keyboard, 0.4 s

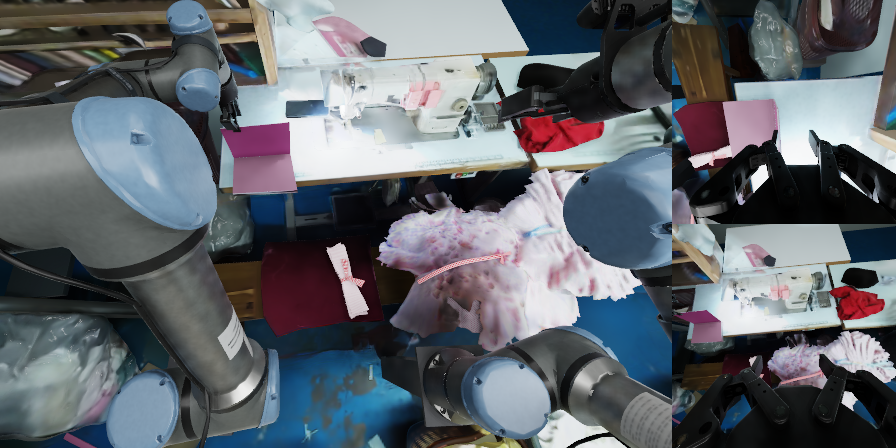R 322 362 352, -4 87 49, 100 2 5, 87. L -273 662 609, -1 99 11, -6 -11 99, 50. Camera 810, 2 92 40, 100 -2 0

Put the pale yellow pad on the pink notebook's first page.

R> a29 f46 w84 i4 q2 j1
